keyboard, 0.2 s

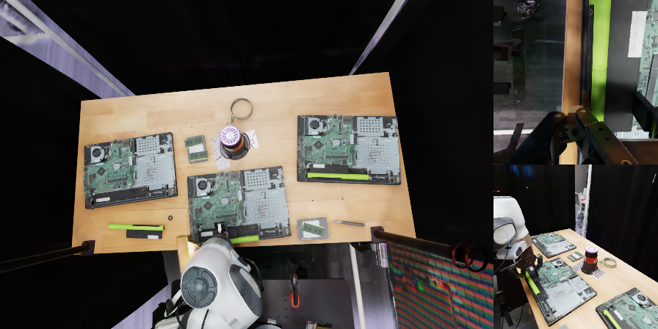R -126 793 -102, -1 99 12, -13 -12 98, 46. Camera 861, -8 98 17, 100 8 0

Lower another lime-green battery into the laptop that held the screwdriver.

> f4 x16
